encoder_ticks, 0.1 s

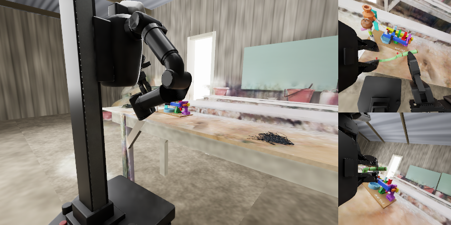R joints -1 -44 87 -115 -73 -74 -3, 314 -80 179, 95 30 8, 19 -35 -92, 15. L joints -83 43 -90 -141 117 69 63, 289 55 166, 40 -26 -88, -92 -17 -36, 30. Camera -577 -840 258, 76 62 -18, 63 -77 0
2032,1548,3039,737,1220,1204,2014,15,1104,2539,1019,441,3381,2839,2769,30

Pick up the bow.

2065,1584,3011,767,1226,1199,2047,0,1091,2539,1006,438,3376,2827,2760,30
